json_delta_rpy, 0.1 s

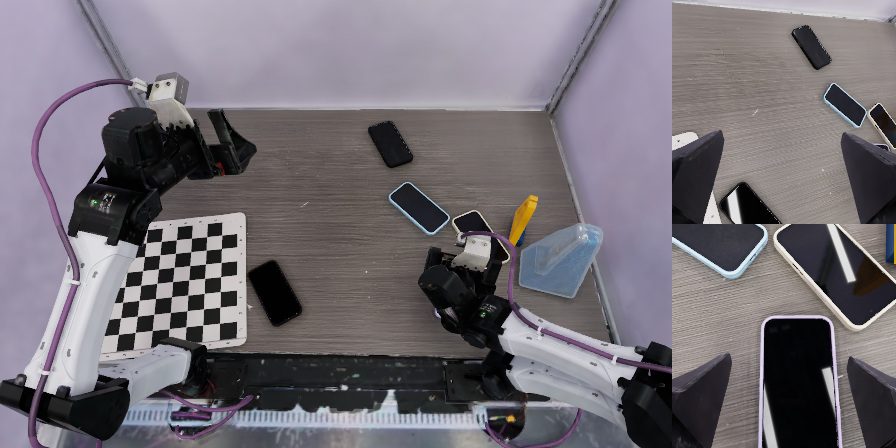R 220 -240 74, 87 -23 -43, -25 -97 1, 90. L 311 196 372, 86 -36 -36, -22 -91 36, 90. Camera -175 -8 956, 50 3 -87, 1 -100 -2

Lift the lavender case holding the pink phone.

{"right": {"position": {"x": 2.2, "y": -2.8, "z": -6.7}, "rotation": {"roll": 0.1, "pitch": -0.2, "yaw": 0.6}}}
